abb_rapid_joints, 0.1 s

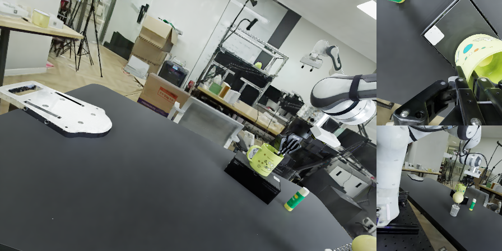R joints -5 49 22 -75 -19 121 -13, 731 138 151, 0 0 -100, -54 84 0, 7. Camera 12 474 343, 93 3 -36, 21 -85 48
MoveAbsJ [-5.2,49.2,22.5,-74.8,-18.6,121.0,-13.1], vmax, fine, tool0;
g_MoveTo 6.7;

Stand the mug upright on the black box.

MoveAbsJ [-5.2,49.4,22.5,-74.3,-18.5,120.5,-13.1], vmax, fine, tool0;
g_MoveTo 0.0;
